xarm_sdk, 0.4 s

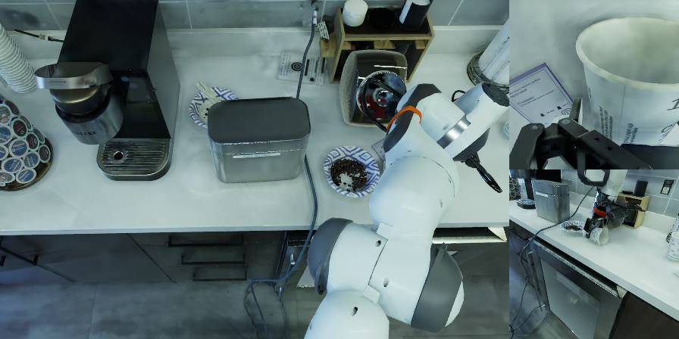R 646 -305 29, -2 24 -97, -100 -5 1, 88. Camera 142 81 992, 45 2 -89, 4 -100 0
arm.set_servo_cartesian([646.0, -304.5, 29.0, 179.4, 13.8, -87.3])
arm.set_gripper_position(848)

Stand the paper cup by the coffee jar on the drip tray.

arm.set_servo_cartesian([645.4, -305.2, 25.9, 180.2, 12.8, -86.5])
arm.set_gripper_position(845)
